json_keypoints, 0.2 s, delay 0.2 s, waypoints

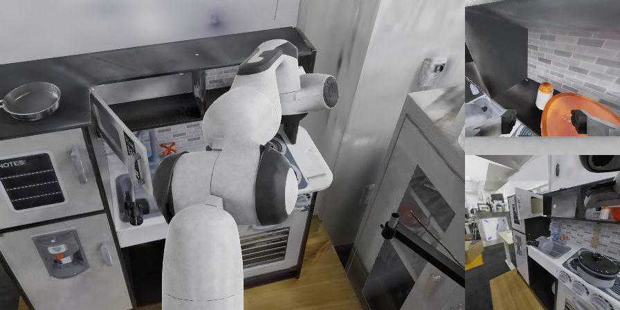R 687 -428 263, 83 25 -50, 35 -93 12, 69. Camera -194 58 991, 65 -32 -69, -42 -91 2
{"arm": {"points": [587.8, -457.5, 323.0, 671.9, -386.3, 258.0, 702.9, -469.2, 268.3]}}

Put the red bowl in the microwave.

{"arm": {"points": [587.6, -458.3, 322.9, 673.4, -391.1, 258.8, 701.1, -464.9, 267.8]}}
